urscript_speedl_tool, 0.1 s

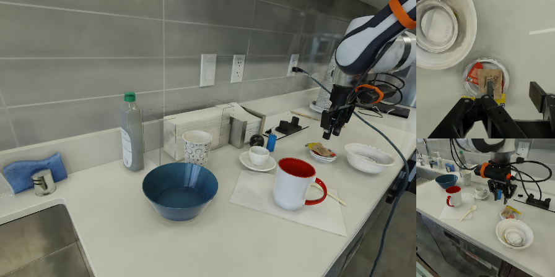R 435 278 680, 6 100 5, -85 8 -53, 51. Camera 393, 3 43 90, 100 -8 0

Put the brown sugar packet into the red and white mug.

speedl(in_tool([-0.015, -0.016, 0.063, -0.01, 0.03, 0.00]), a=5)
rq_move(105)
